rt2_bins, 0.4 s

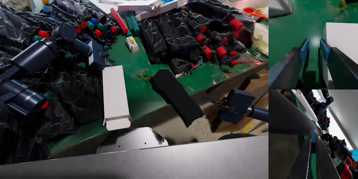R 341 -393 74, 49 86 -17, 53 -13 84, 0. L 647 74 36, 8 -65 -76, -99 -12 0, 27. Base. Head -6 63. Camera 154 -7 619, 45 -5 -89, -10 -99 0

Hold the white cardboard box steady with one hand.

0 131 118 108 121 66 192 144 128 128 128 128 128 128 184 128 128 128 128 128
